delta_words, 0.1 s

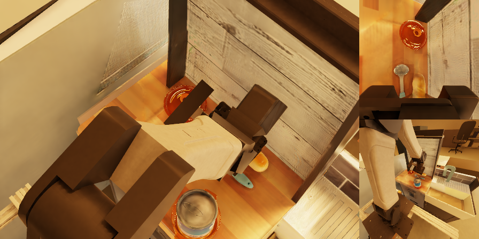R 116 757 344, 5 84 54, 66 -43 61, 28. Camera 806, 0 88 48, 100 0 0

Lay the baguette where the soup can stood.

R left 39 up 44 away 11 tipaway 1 cw 1 close 13
